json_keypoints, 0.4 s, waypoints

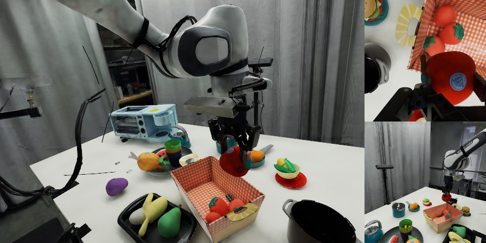R 566 -245 205, -2 1 -100, 12 99 1, 57. Camera 186 -465 464, 66 68 -31, 67 -72 -16
{"arm": {"points": [567.9, -246.8, 324.7, 561.2, -283.6, 204.4, 570.5, -207.2, 205.1]}}

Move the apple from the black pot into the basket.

{"arm": {"points": [564.4, -130.0, 313.8, 562.7, -149.5, 193.9, 565.4, -112.0, 193.7]}}
